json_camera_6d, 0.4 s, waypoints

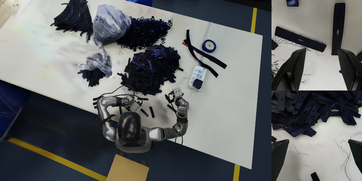R 260 20 1022, -30 -46 84, 93 -34 15, 82. L -36 123 1102, 3 38 93, -69 68 -26, 44. Camera 1133, -1 -32 -95
{"right": {"position": [0.260, 0.020, 1.022], "rotation": [-0.215, -0.823, -0.526, 0.928, -0.340, 0.152], "gripper": 0.082}, "left": {"position": [-0.036, 0.123, 1.102], "rotation": [0.726, 0.629, -0.278, -0.688, 0.679, -0.258], "gripper": 0.044}}

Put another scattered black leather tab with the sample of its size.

{"right": {"position": [0.260, 0.020, 1.022], "rotation": [-0.215, -0.822, -0.526, 0.928, -0.341, 0.152], "gripper": 0.082}, "left": {"position": [0.126, 0.161, 1.094], "rotation": [0.272, 0.909, -0.316, -0.962, 0.258, -0.084], "gripper": 0.044}}
